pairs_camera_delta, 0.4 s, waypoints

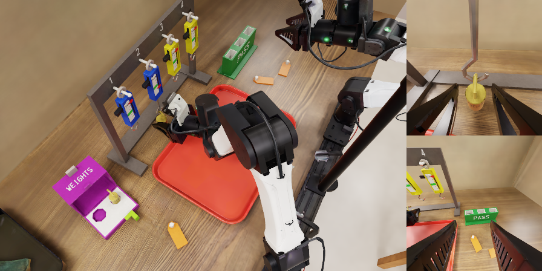R 224 -298 816, -74 -32 59, 61 -68 40, 57. L -123 -50 876, -87 -21 45, 43 -77 47, 55. Camera 794, 0 -51 -86

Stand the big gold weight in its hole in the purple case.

R: position x=+0 y=+0 z=+0 rotation rx=+0.0 ry=-0.1 rz=+0.0 grip=+1 | L: position x=+34 y=-19 z=-61 rotation rx=+0.7 ry=-1.0 rz=+0.1 grip=+1
